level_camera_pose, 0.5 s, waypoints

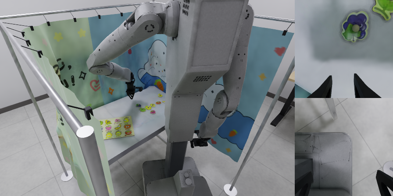R 417 1178 1011, -5 92 38, 99 0 12, 89. L -139 892 1317, 6 100 0, -13 1 -99, 31. Base. Head 17 69. Camera 968, 0 56 83, 100 0 0
R604795503495592538599500512089 L465723579506600500487501401031 B500500500 E500500

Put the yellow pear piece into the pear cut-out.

L503723609501600499465499406033 E500501
